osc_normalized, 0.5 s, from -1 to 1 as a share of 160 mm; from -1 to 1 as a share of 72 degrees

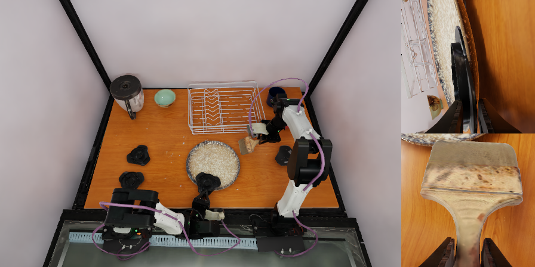R 345 -271 119, 1 30 -95, 100 9 3, 18. L 129 -14 34, 88 -28 -38, -35 14 -93, 11. Camera -155 -12 967, 54 1 -84, -1 -100 -2

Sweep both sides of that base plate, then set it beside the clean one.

[0.130, 0.103, -0.063, 0.024, 0.025, 0.062, 1.00, 0.012, -0.007, 0.006, -0.003, 0.002, 0.004, 1.00]
